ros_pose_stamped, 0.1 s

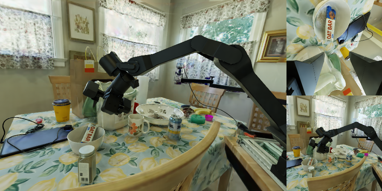R 605 -131 182, 63 -28 -72, 74 48 47, 53. Camera 365 348 356, 14 -97 -21, -99 -16 7
pose: {position: {x: 0.6055, y: -0.1312, z: 0.1816}, orientation: {x: 0.507, y: 0.777, z: 0.060, w: 0.369}}
gripper: {position: 0.0526}

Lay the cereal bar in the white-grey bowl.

finished: true
